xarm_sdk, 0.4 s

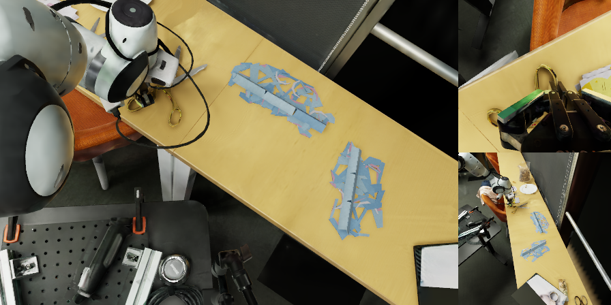R 617 -105 16, 8 6 -99, 88 47 10, 9. Camera 156 -197 852, 34 -16 -93, -5 -99 15
arm.set_servo_cartesian([617.3, -105.2, 16.3, 174.1, -1.1, 118.5])
arm.set_gripper_position(85)

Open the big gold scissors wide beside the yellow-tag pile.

arm.set_servo_cartesian([617.5, -105.4, 20.1, 174.1, -1.0, 118.5])
arm.set_gripper_position(217)
